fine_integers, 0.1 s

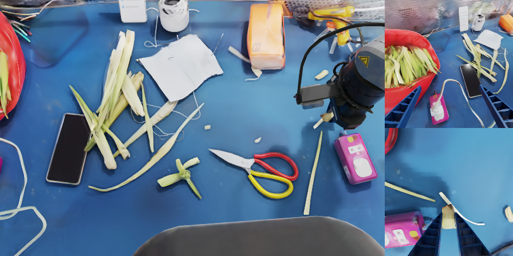R 416 -345 38, 0 0 -100, 100 1 0, 20. L 334 413 245, 74 -31 -60, -37 -93 3, 101. Camera 134 3 779, 35 -3 -94, -7 -100 0
41646,-34473,3776,22037,22355,40,2028,33385,41283,24483,26037,-4832,12966,10100

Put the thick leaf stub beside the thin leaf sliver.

42516,-40427,3212,22239,22139,4,0,33385,41284,24483,26037,-4832,12966,10100
